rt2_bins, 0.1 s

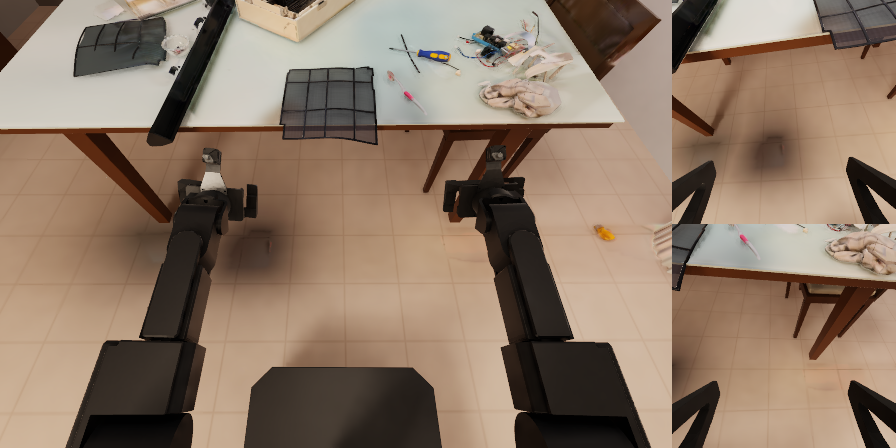R 610 -268 71, 85 -9 -52, -3 -99 12, 98. L 605 261 59, 82 7 -56, 0 -99 -13, 99. Base. Camera 216 27 582, 50 0 -87, 0 -100 0

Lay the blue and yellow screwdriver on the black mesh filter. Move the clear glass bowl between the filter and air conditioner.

0 128 128 128 128 128 128 5 128 128 128 128 128 128 2 132 128 128
